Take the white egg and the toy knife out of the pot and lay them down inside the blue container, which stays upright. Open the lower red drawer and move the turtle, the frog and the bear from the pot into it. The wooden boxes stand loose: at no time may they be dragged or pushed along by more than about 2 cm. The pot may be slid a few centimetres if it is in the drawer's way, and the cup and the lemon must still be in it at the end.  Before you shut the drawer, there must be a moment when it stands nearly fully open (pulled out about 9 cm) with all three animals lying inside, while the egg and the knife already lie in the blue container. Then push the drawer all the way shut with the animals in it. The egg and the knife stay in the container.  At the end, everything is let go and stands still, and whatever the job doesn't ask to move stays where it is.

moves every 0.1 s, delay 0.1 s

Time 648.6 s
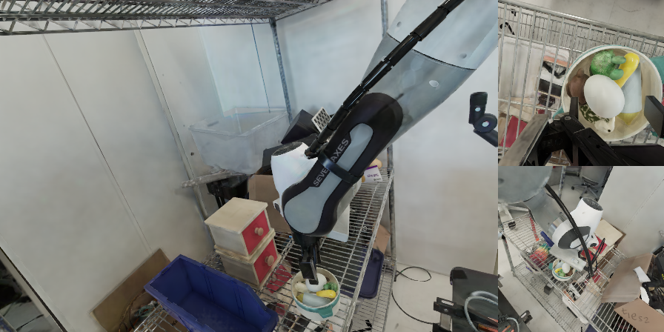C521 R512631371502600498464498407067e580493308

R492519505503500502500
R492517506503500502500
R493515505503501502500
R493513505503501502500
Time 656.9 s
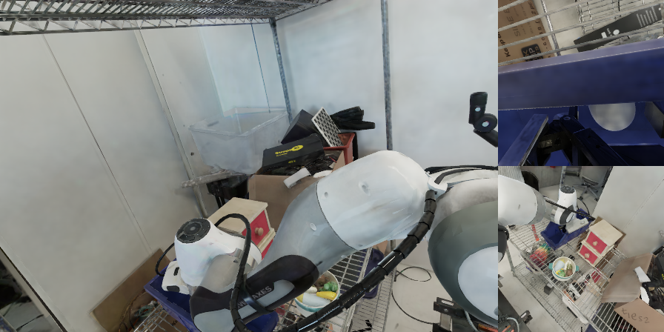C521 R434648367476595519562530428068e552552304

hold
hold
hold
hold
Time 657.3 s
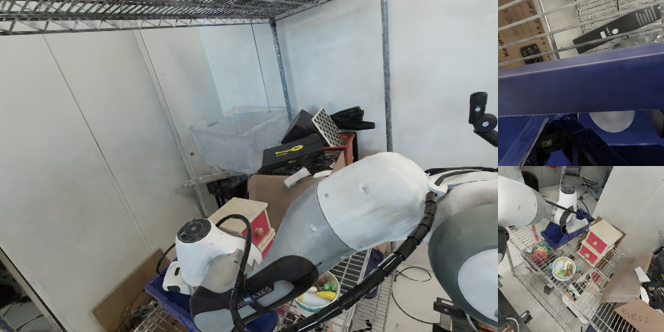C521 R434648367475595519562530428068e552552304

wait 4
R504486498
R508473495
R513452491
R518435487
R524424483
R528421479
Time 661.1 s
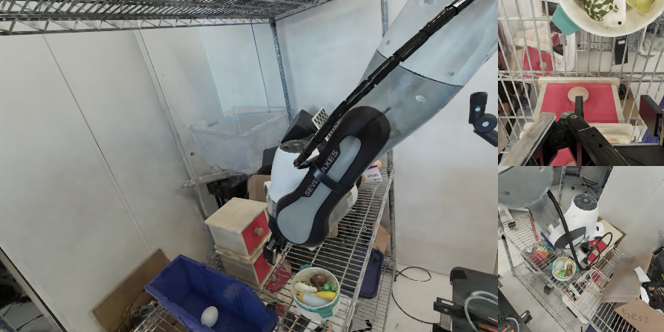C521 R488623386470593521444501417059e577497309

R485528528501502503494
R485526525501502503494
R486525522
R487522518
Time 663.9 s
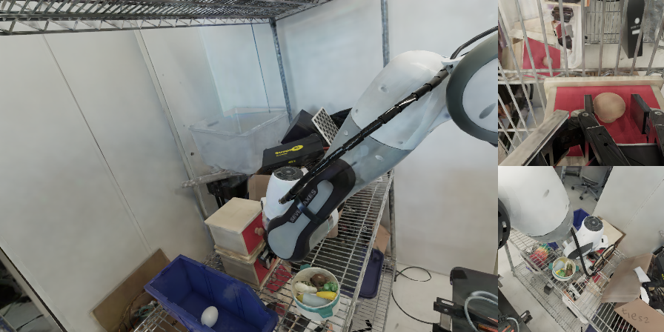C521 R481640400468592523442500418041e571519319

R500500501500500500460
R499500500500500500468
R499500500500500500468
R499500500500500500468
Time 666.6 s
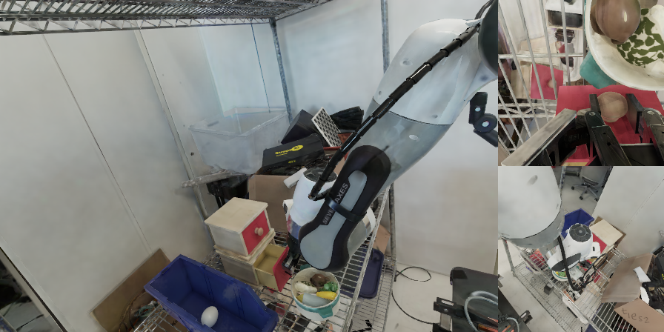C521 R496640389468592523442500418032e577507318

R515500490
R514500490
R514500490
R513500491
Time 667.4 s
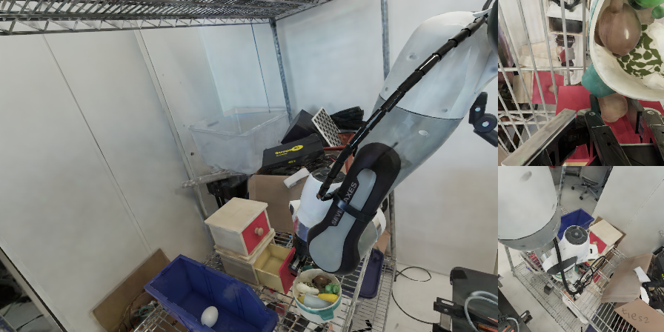C521 R500640387468592523442500418032e579504317

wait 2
R500499500
hold
R501499499500500500514
R502498499
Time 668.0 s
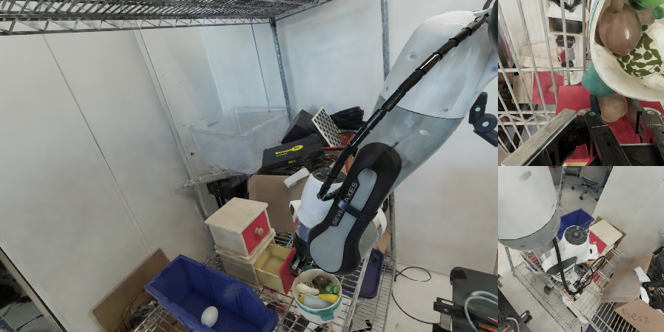C521 R500640387468592523442500418032e579504317

R502498498500500500514
R502497499500500500509
R504488498
R506479497
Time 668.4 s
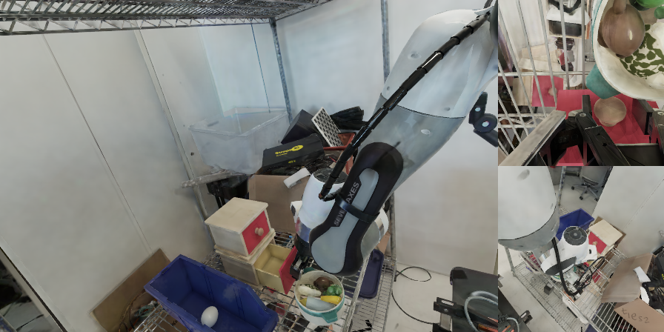C521 R501641386469592522443500418046e580503317

R510465494
R513454490
R508457486498499498500
R504464482496498496500
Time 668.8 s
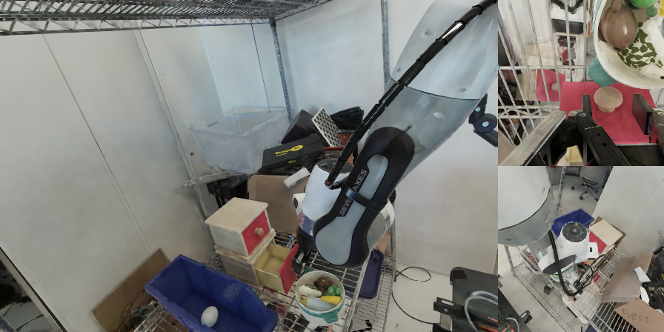C521 R504633384468592523443501418046e582498314

R497476480493495490500
R491485480490493485500
R485491482490492483495
R481494488492493484495
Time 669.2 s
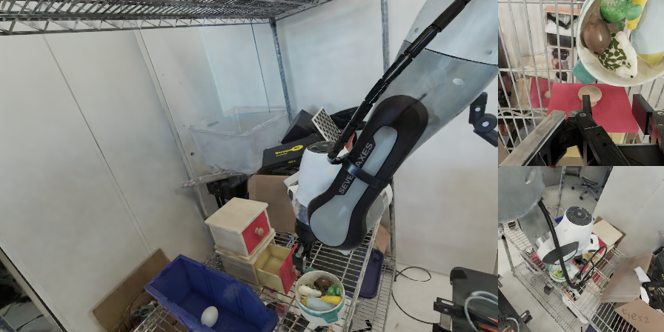C521 R505626377476596514447499415046e585491309

R481496494494494486495
R486499501496497489500
R487502505497498491500
R487504506498498491500
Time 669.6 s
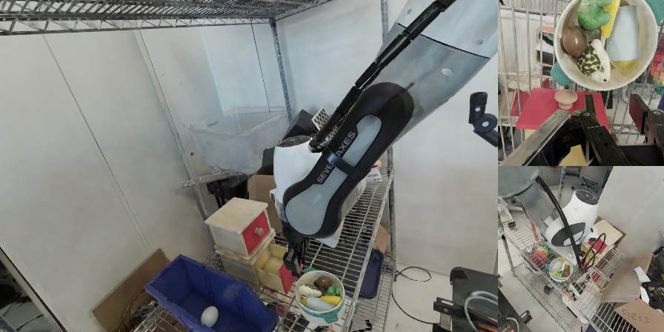C521 R501624371487599505453499412040e582491306

R487506506498498491500
R485505505498498491500
R484504504498498491500
R485504506499499492500
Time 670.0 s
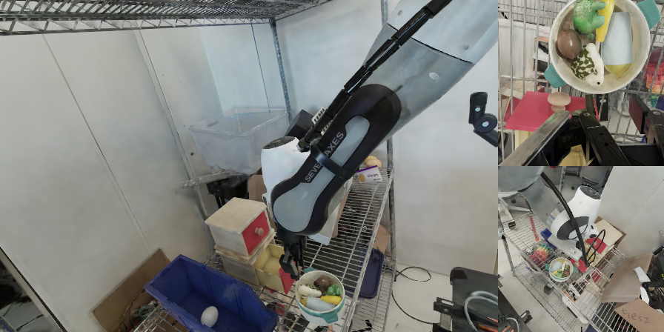C521 R500624369494600501457498410040e580492307

R488503508500500494500
R490503510501501496500
R493503511501502497500
R494503511502502497500
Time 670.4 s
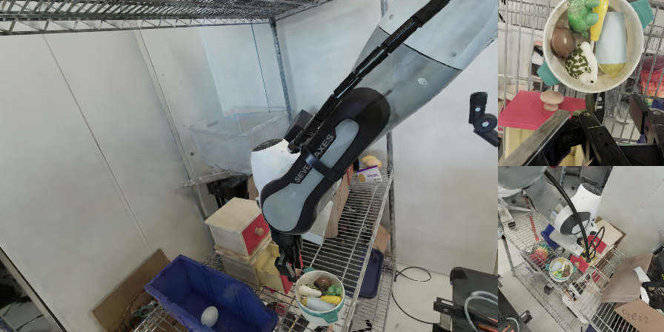C521 R498624368498600498458498409040e578494307

R494503511502502497500
R492502509502502498500
R492500507
R494499505
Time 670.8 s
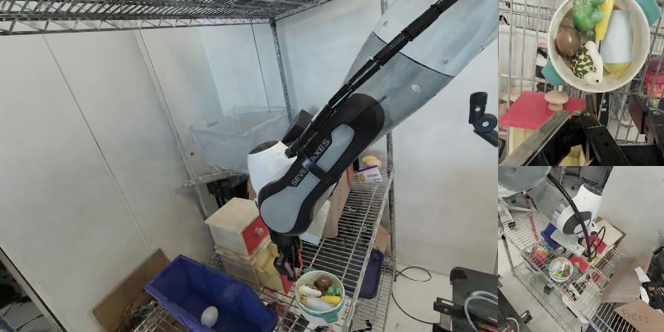C521 R498625370500600499458499409040e577496308

R497498503
R500498502
R502498500
R502499499
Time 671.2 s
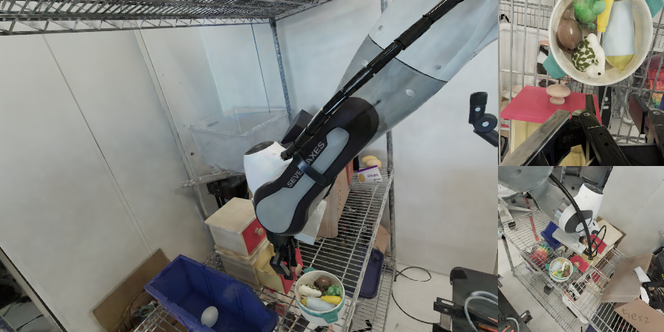C521 R496625372500600500457500410040e576497308

R502499498
R502499498
R502499498
R502499498
R502499498
R502499498
R502499498
R502499498
R501499498
R501498499
R500498499
hold
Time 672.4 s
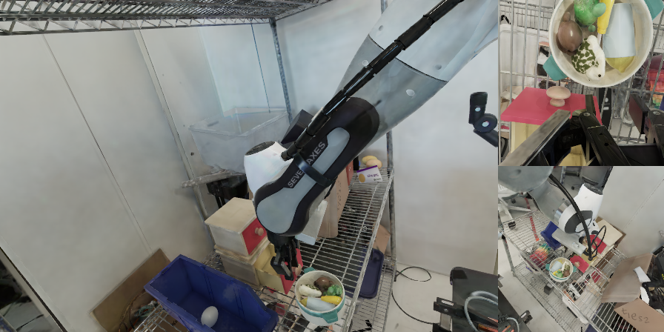C521 R497625371500600500457500410040e576497308

hold
hold
hold
hold
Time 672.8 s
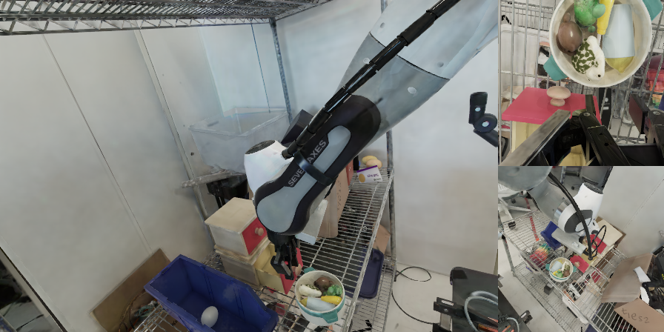C521 R497625371500600500457500410040e576496307

hold
R503504498506502498500
R506508496512504494500
R509510494518505492500
R509511491521506491500
R508511492522506491500
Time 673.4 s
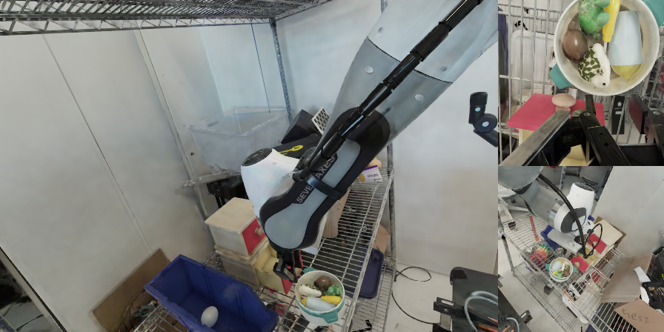C521 R499627370507599510455512412040e573496304

R509511495521506492500
R508516502515505495500
R507522508509503498500
R505525513505502500500
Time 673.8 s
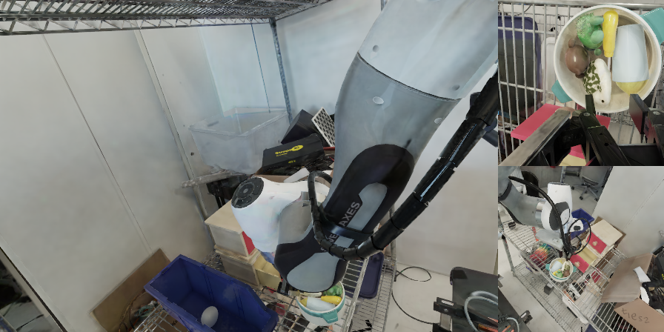C521 R502631367517595527453532418040e567496296

R503527516503501501500
R500526515
R498524513
R495519512
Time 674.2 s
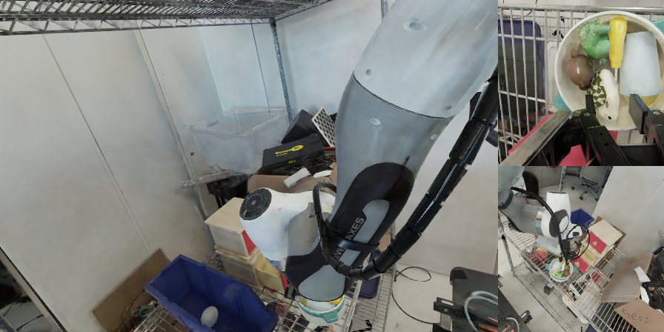C521 R505637368518594528452533419040e566498297

R494517513
R493515513
R493515513
R493518512
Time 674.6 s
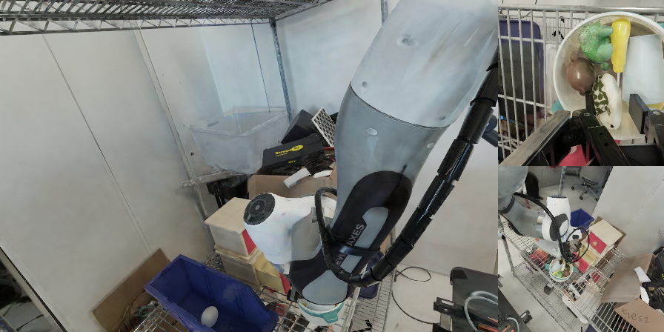C521 R506640369518594528452533419040e565500297

R493520512
R494521511
R493520509
R493520507
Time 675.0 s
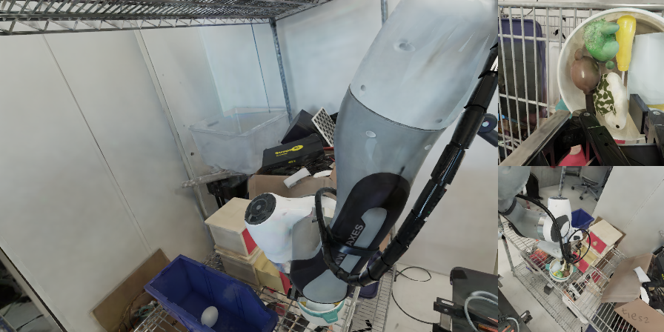C521 R507640371518594529451534419040e564501298

R492519506
R492519505
R492518504501499501460
R492518504501499501460
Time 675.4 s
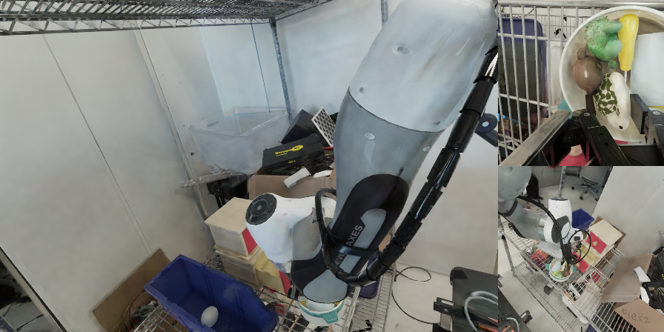C521 R507641372518594529451534419039e564502298

R492517504501499501463
R493513505501500501472
R494506505501500501482
R496501504501500501491
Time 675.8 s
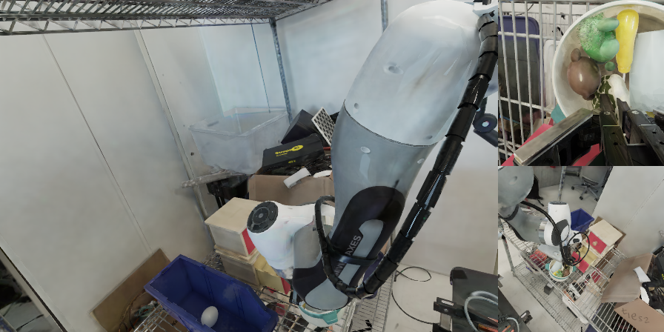C521 R506645372517594529452534419010e563504299

R497500503501500501490
R497500503501500501490
R498500502
R498500502
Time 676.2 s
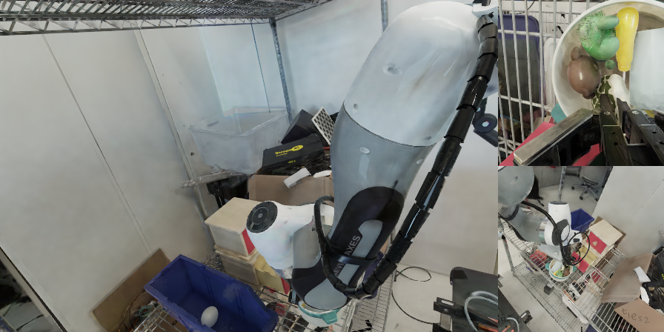C521 R505645372517594530452534419010e563504299

R498500502
R498500502
R499500502
R499500502
R499500502
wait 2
R504490497
R508480493
R509462492495501503491
R509444491489501506491
R509424491482502509491
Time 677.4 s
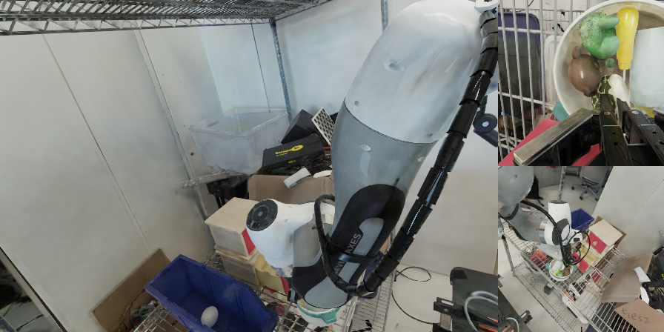C521 R504643372515594529451533419010e564502300

R512411490478501510491
R514427489482500507491
R509434490484499508491
R502443490484498510491
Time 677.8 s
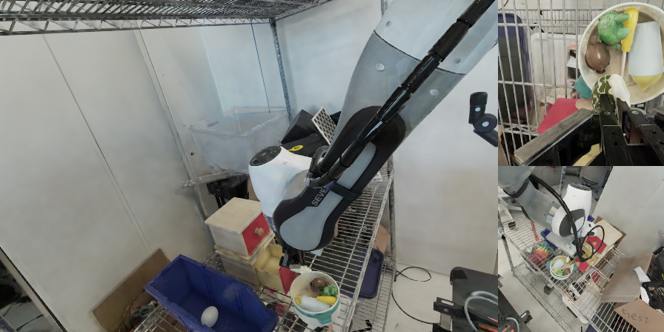C521 R504623375505599515445515418010e576493303

R489458498489498512491
R481468510497498514491
R476479515502499513491
R470487519505499514491
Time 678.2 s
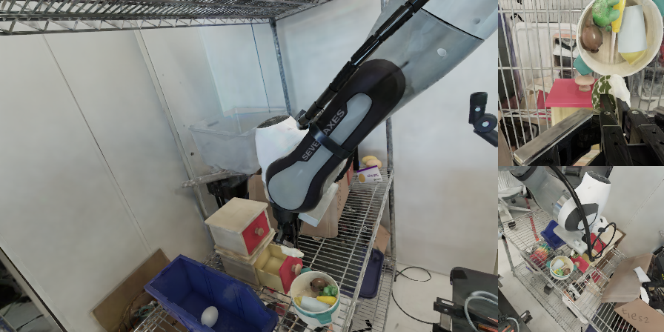C521 R500612378493599509443503418010e582489304

R466493522506499515491
R464496526506499515491
R467508526505499512491
R469519525504499510491
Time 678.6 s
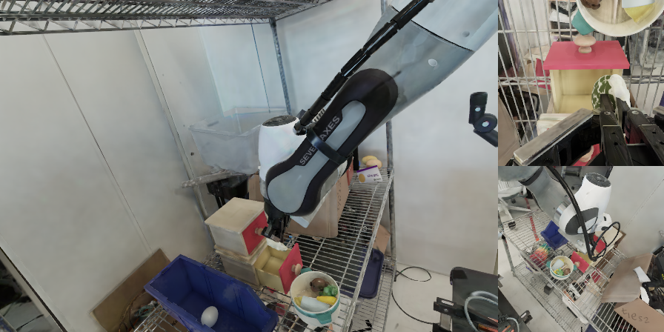C521 R491611386479596517442502419009e580492306

R476519519502498507491
R480526513501498505491
R483531510500498503491
R486525507499498502491
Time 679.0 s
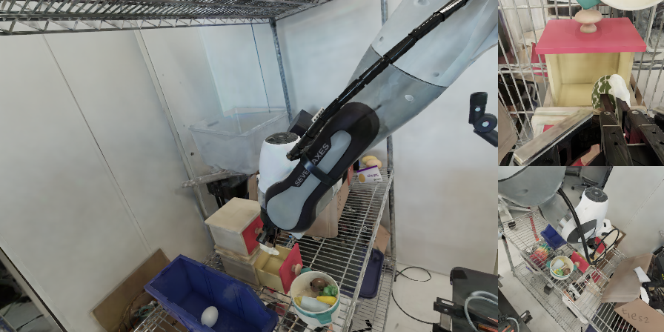C521 R485620391474594521441501419009e576500311

R487526507
R487523506
R487520506500497501491
R489513504500497501491
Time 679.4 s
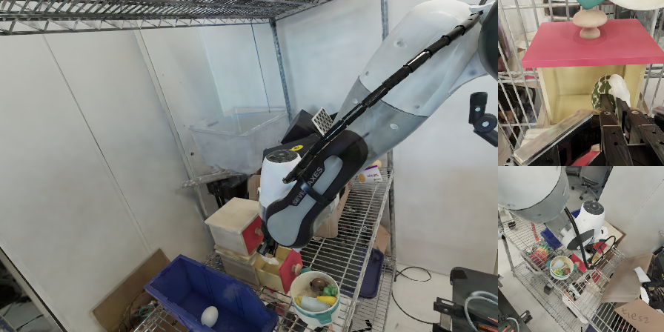C521 R483630393474594520440500420009e573507315

R490510503500497501491
R491507502500497501491
R492505502501497501491
R493502501501497501491
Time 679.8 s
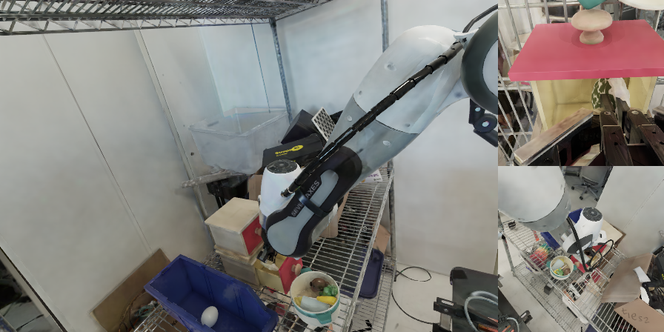C521 R482636394473594520440500420009e572512317

R493501500501497501491
R494500500
R495500500
R495501501
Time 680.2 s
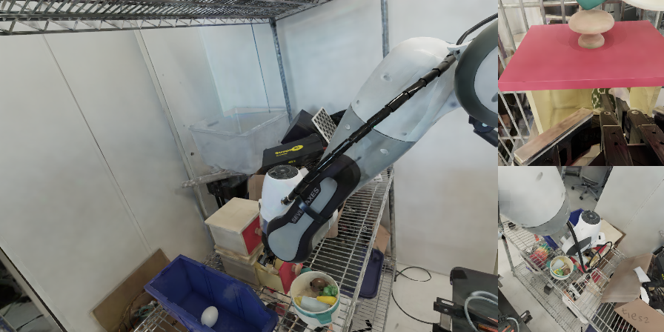C521 R481639394472594520441500420009e571515317

R495500501
R495498501
R497497499
R498497499500497499528
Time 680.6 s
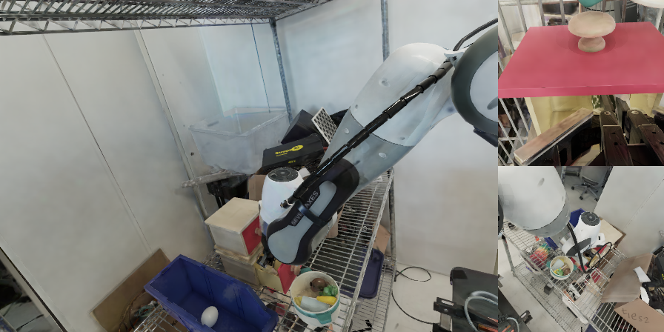C521 R480640395472594521441500420009e570516318

R498497498500497499528
R498497498500497499527
R498496499500497499518
R498494499500498500509
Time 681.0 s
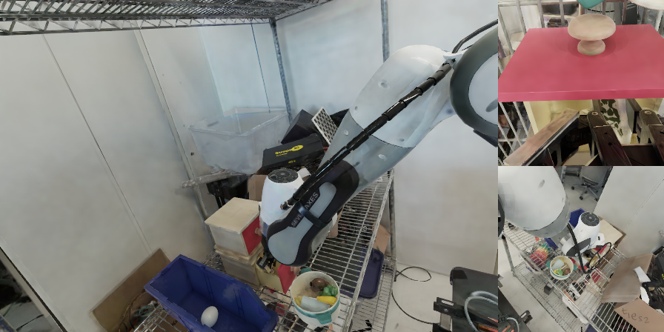C521 R480641394472594520441500419032e570517318

R499494500
R500495499
R501497498
R502497498
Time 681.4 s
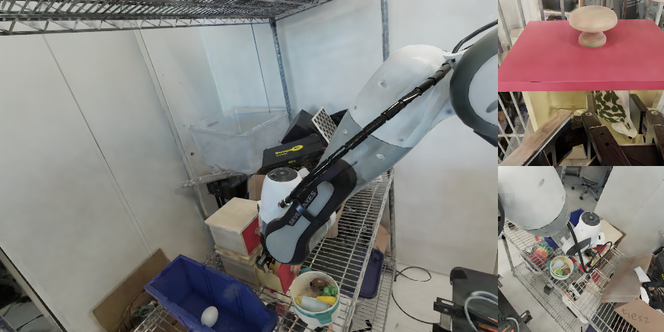C521 R479640395471593520443500418037e570517318

R502498498
R502498498
R502498498
R502498498
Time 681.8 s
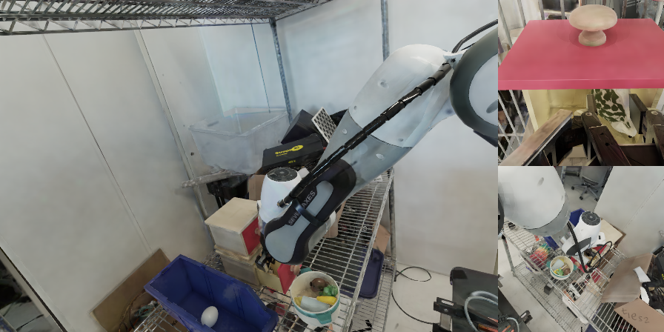C521 R479640395471594520443500418037e570517317

R502499498
R502500498
R502501498
R502501498
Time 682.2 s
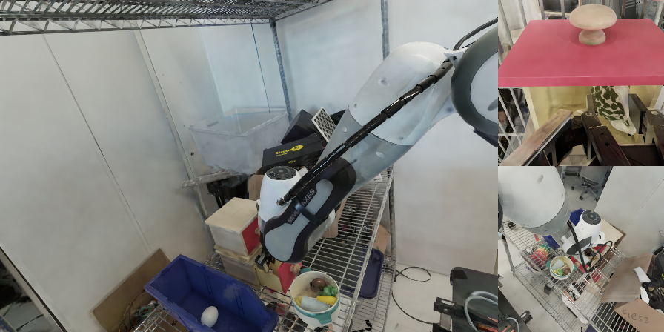C521 R480639395472594520443500418037e570516317

R502501498
R502501498
hold
hold
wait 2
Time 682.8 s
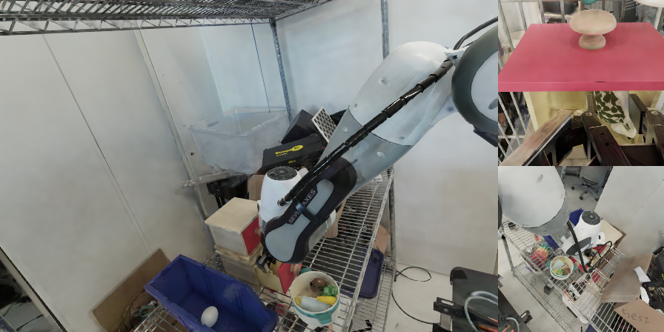C521 R480640394472594520443500418037e570515317

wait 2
R502487498
R506476495
R512457491
R518443488
R524443483499499499500
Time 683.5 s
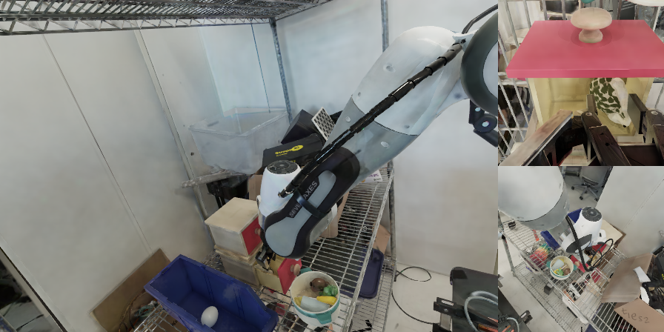C521 R481633393471594520443500418037e572510315

R530449480498497497500
R537470474496491493500
R541487470495485490500
R543501468495481488500
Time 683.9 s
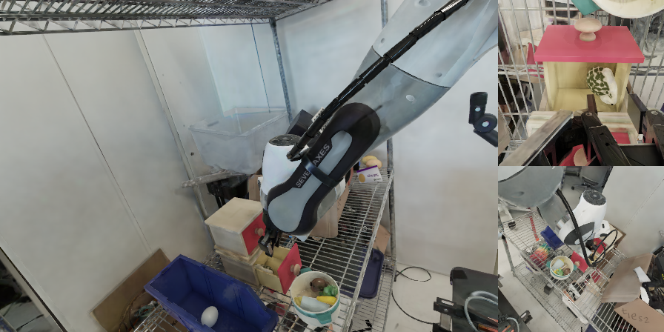C521 R488619388474595518446501416037e578497310

R543507469495479488500
R531506479497484491500
R531505480497483491500
R532504480498482490500
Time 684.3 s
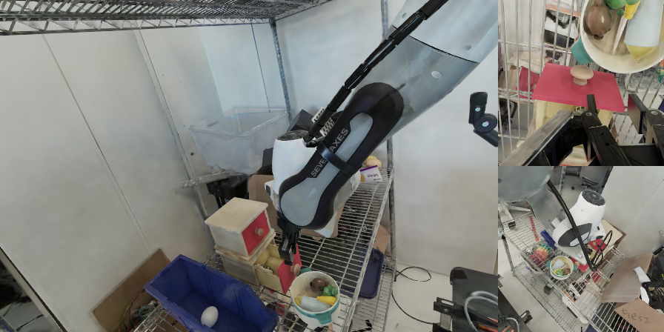C521 R499621379482598509461501408037e583492308

R526502485498485492500
R525502486499486492506
R523501488499486492506
R522501489499487493505
